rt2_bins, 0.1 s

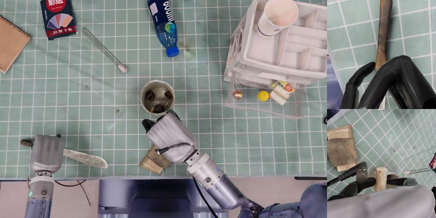R 372 5 151, 23 41 -88, 57 68 46, 20, tips 2 96 115, -12 116 143, -13 78 80, -33 85 79, -50 86 72. L 294 348 13, -2 17 -98, 99 -15 -5, 24, tips 14 95 116, 35 118 142, 29 86 80, 43 86 70, 61 88 61. Camera 347 -27 801, 11 2 -99, 3 -100 -2

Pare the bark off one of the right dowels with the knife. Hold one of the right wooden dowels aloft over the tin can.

0 128 128 128 128 128 128 255 128 128 128 128 128 128 128 128 128 128 128 128 128 128 128 128 128 128 128 128 128 255 128 128 128 128 128 128 128 128 128 128 128 128 128 128 128
